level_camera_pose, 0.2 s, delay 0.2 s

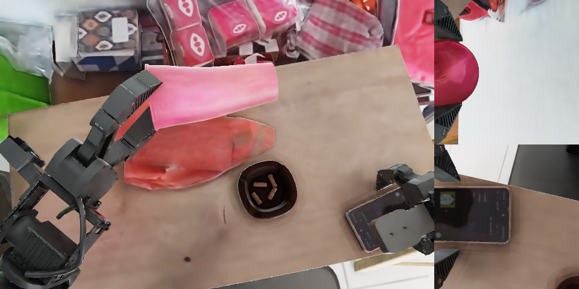R 319 769 99, 0 100 0, -41 0 91, 94. L -75 526 231, 63 0 78, 0 -100 0, 87. Camera 782, 0 96 28, 100 0 0
R580692275500600500459500591094 L481631308563500578500400500087

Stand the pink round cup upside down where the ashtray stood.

R577682276492600495463502593095 L481631308563500578500400500072
